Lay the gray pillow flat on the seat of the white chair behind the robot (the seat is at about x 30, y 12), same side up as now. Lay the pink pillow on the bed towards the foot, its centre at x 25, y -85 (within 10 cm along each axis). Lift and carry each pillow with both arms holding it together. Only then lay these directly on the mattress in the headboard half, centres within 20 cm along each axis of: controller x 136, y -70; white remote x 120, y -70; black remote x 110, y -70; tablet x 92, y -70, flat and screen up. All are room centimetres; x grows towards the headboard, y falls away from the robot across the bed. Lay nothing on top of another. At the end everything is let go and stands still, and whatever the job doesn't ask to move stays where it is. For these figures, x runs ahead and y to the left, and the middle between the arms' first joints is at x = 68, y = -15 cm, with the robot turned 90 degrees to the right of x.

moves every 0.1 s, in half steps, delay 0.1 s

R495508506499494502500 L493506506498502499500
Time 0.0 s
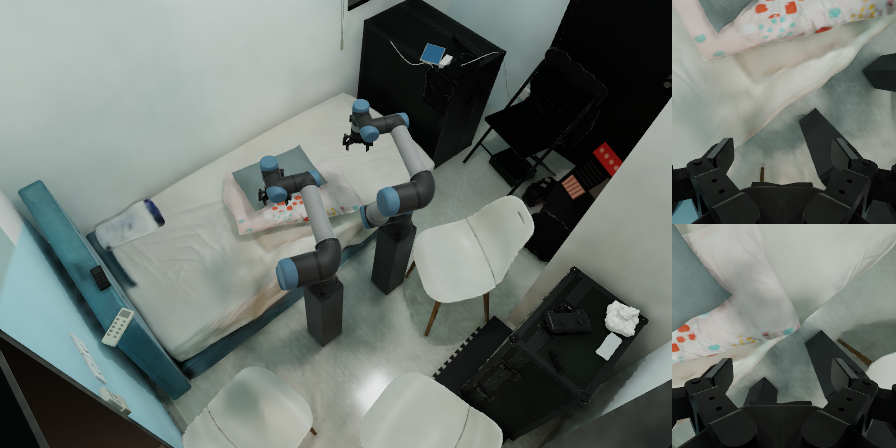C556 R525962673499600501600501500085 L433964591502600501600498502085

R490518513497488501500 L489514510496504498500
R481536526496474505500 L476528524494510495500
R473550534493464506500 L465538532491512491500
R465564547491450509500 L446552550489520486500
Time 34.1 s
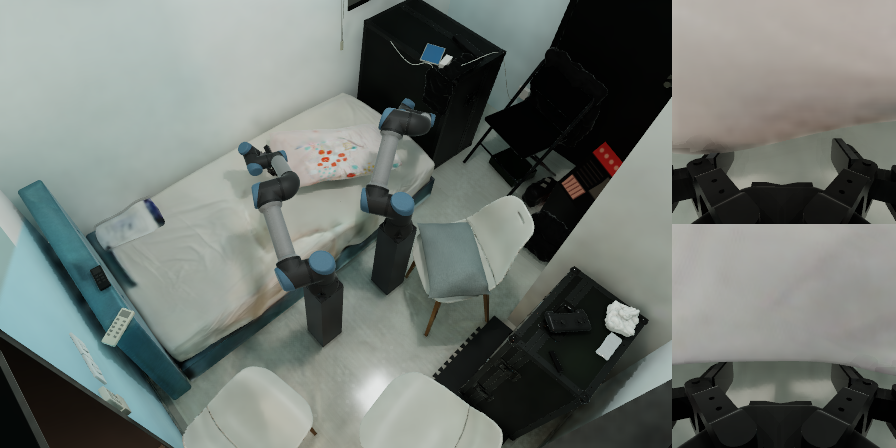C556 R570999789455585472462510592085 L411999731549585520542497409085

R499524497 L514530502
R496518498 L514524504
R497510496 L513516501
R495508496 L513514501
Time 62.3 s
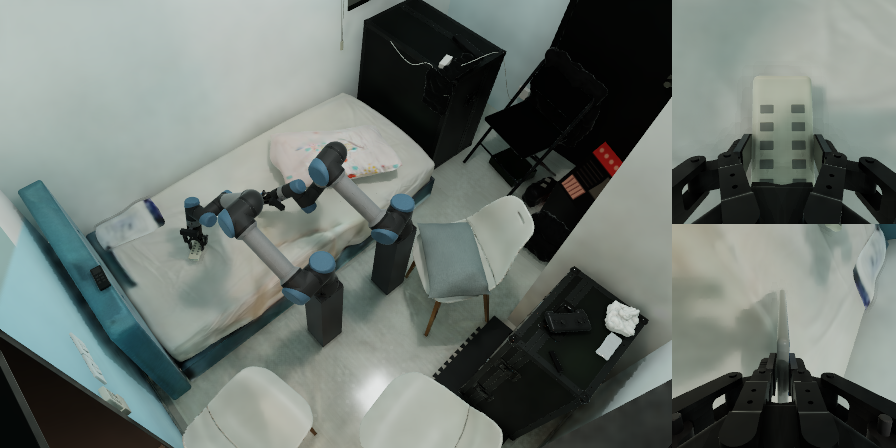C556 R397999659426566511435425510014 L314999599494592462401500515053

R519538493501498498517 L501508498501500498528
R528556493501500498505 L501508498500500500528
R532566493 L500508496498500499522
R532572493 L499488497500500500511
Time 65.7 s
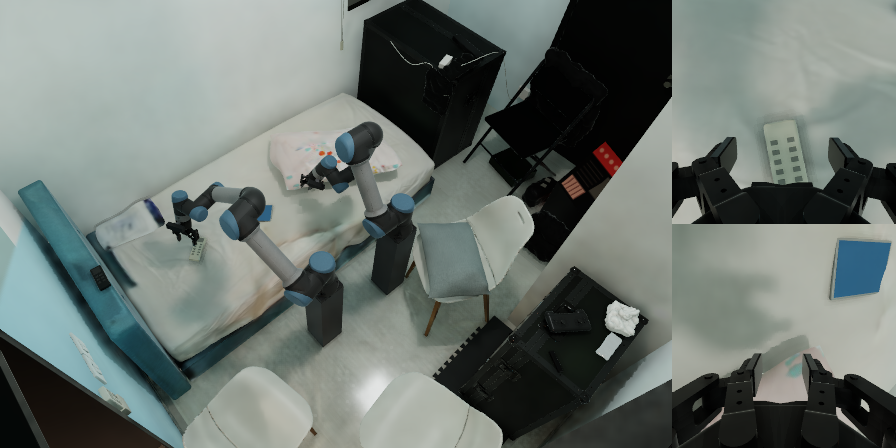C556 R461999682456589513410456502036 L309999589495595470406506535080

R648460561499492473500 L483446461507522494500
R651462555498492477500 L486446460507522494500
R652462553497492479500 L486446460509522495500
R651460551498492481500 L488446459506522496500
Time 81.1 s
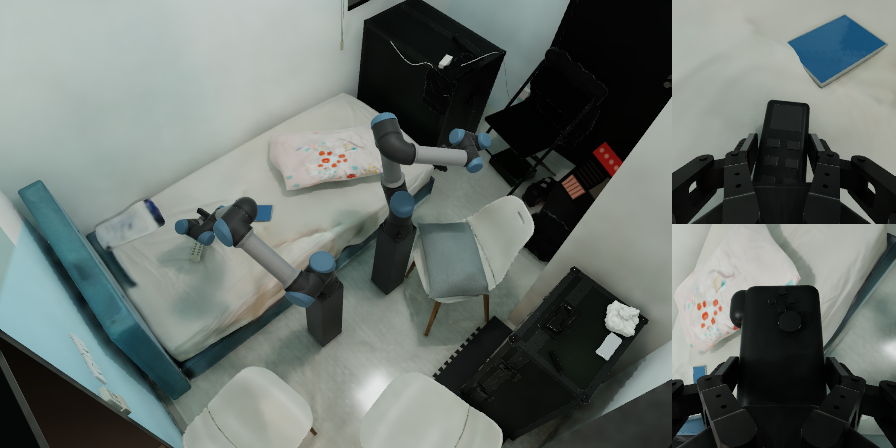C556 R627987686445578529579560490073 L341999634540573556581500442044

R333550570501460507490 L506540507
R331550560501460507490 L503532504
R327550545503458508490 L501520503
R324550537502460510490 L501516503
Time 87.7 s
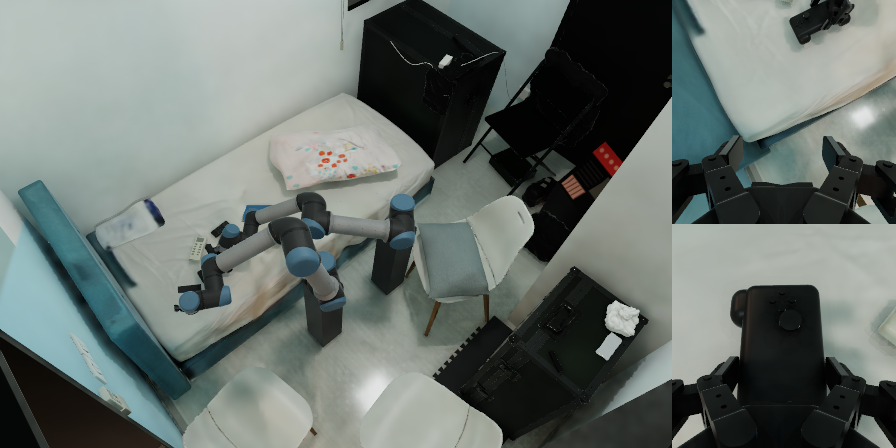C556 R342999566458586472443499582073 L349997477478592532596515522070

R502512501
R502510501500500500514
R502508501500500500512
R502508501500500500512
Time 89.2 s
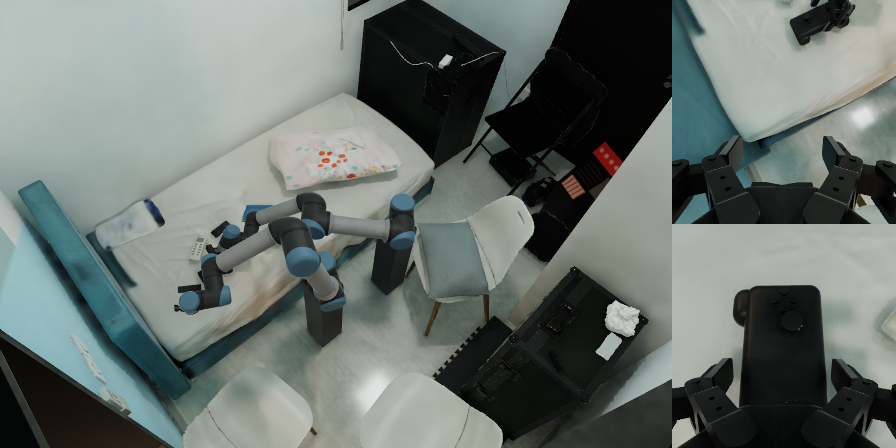C556 R343999566458586472443499582085 L349997477478592532596515522070

R523428517
R526408521
R524404520
R517424515
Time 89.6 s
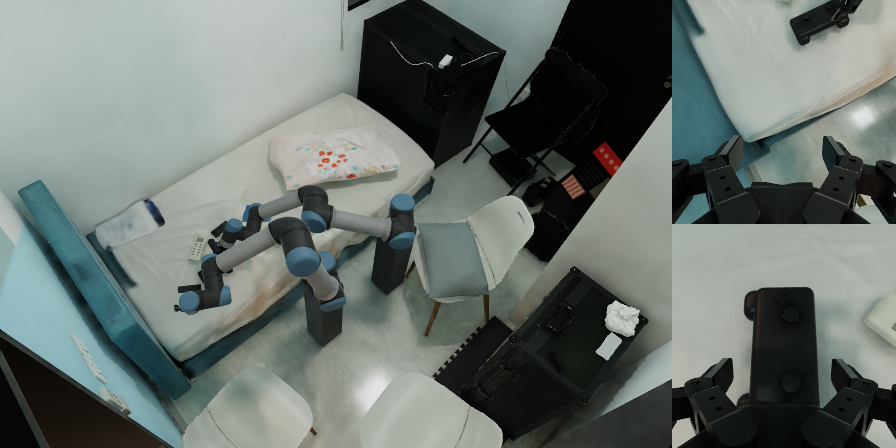C556 R348999569459586472443500582085 L349997477478592532596515522070

R511444510
R503470504
R499480502
R496488500
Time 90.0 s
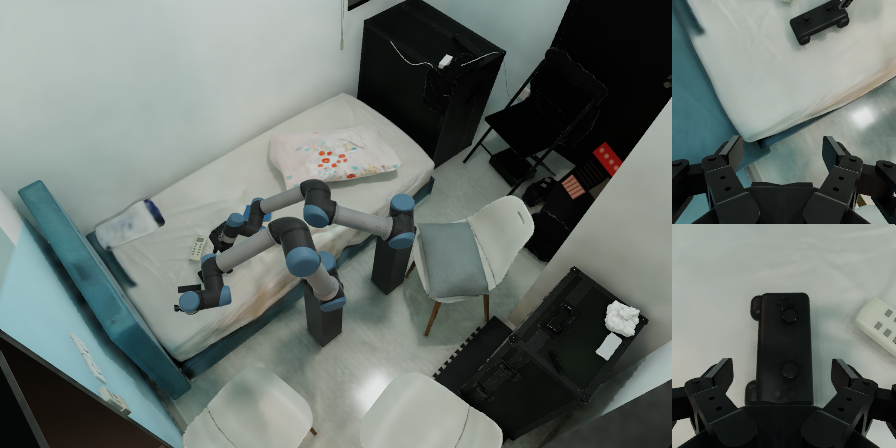C556 R350999571459586472443500582085 L349997477478592532596515522070

R496488500
R497488501
R497490501
R497492501
R498496499
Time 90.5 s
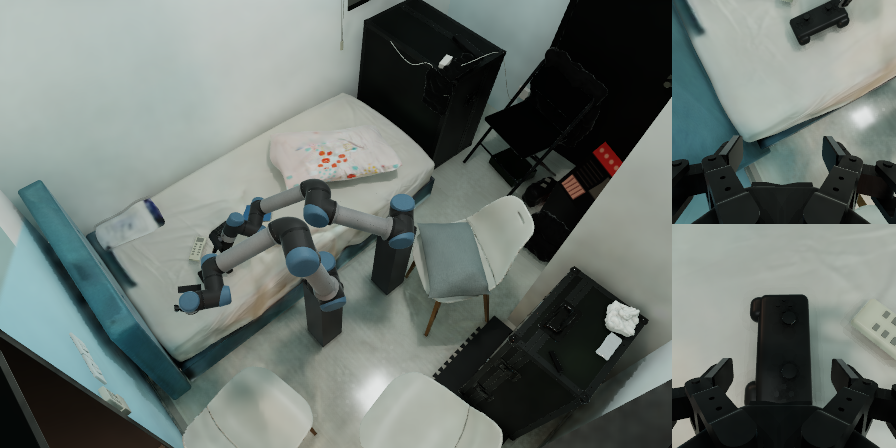C556 R350999571458586472443499582085 L349997477478592532596515522070

hold
hold
hold
hold
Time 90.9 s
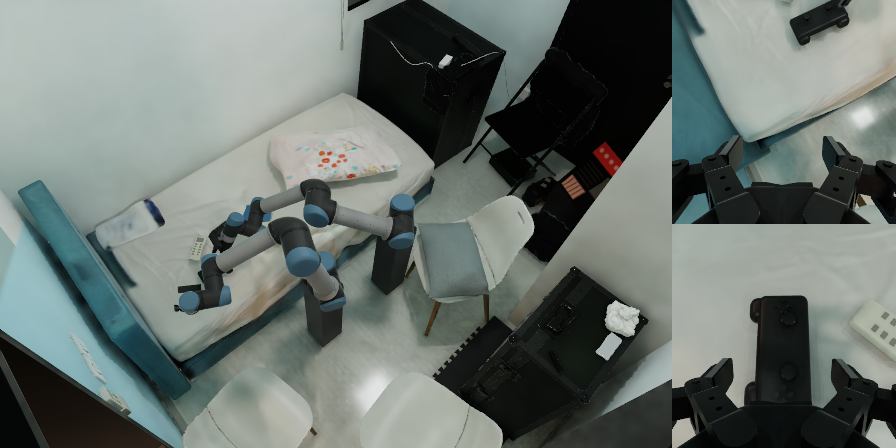C556 R350999571458586472443499582085 L349997477478592532596515522070

hold
hold
hold
hold
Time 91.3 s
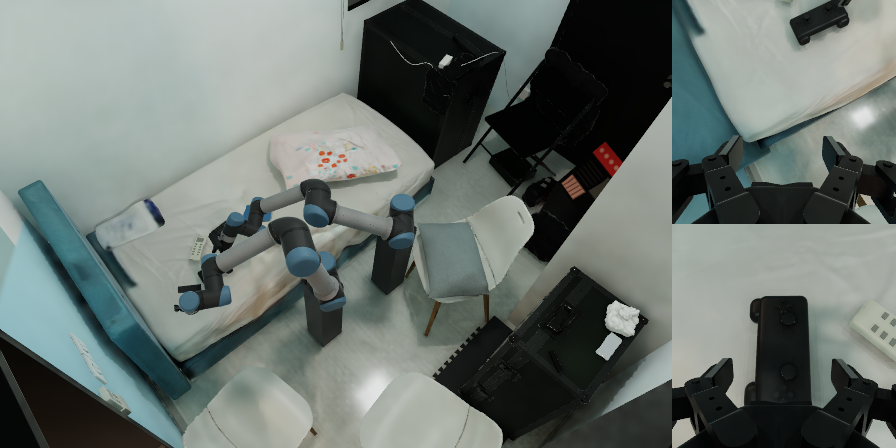C556 R350999571458586472443499582085 L349997477478592532596515522070

hold
hold
hold
hold
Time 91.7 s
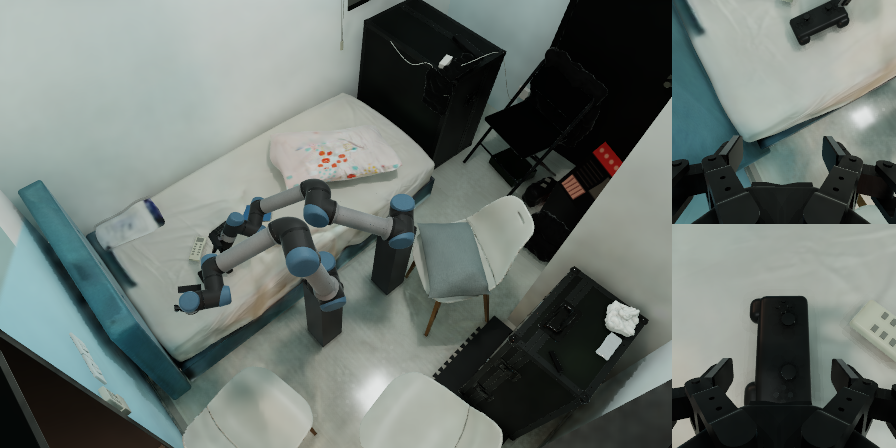C556 R350999571458586472443499582085 L349997477478592532596515522070

done
